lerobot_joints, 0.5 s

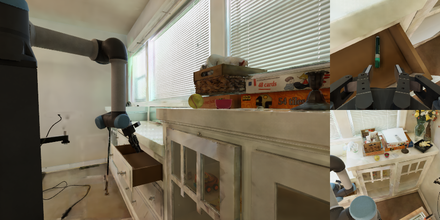R joints -174 0 92 -199 -108 45, 566 117 -255, 31 -28 -91, -66 -75 1, 40. Camera 23 -746 21, 67 74 -3, 74 -67 -2
{"j1.pos": -173.9, "j2.pos": -0.2, "j3.pos": 92.3, "j4.pos": -199.0, "j5.pos": -108.4, "j6.pos": 44.7, "grip.pos": 47}

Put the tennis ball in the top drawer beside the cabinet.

{"j1.pos": -182.2, "j2.pos": -20.8, "j3.pos": 115.3, "j4.pos": -204.3, "j5.pos": -104.1, "j6.pos": 33.6, "grip.pos": 63}
